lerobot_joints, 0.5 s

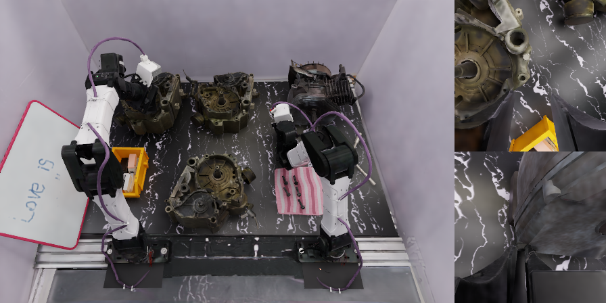R joints 20 122 49 56 31 -18, 493 -233 32, 95 -20 -24, -8 -89 45, 10. L joints 5 108 104 -54 28 37, 453 288 200, 52 -42 -74, -63 -77 0, 40. Camera -183 18 949, 51 0 -86, 0 -100 0
{"right_j1.pos": 20.1, "right_j2.pos": 122.2, "right_j3.pos": 48.8, "right_j4.pos": 56.5, "right_j5.pos": 30.6, "right_j6.pos": -18.2, "right_grip.pos": 12, "left_j1.pos": 5.2, "left_j2.pos": 107.7, "left_j3.pos": 104.5, "left_j4.pos": -54.4, "left_j5.pos": 27.7, "left_j6.pos": 37.3, "left_grip.pos": 47}

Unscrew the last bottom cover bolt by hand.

{"right_j1.pos": 22.5, "right_j2.pos": 126.3, "right_j3.pos": 50.7, "right_j4.pos": 60.5, "right_j5.pos": 36.3, "right_j6.pos": -33.0, "right_grip.pos": 0, "left_j1.pos": 5.2, "left_j2.pos": 107.7, "left_j3.pos": 104.5, "left_j4.pos": -54.4, "left_j5.pos": 27.7, "left_j6.pos": 37.3, "left_grip.pos": 47}
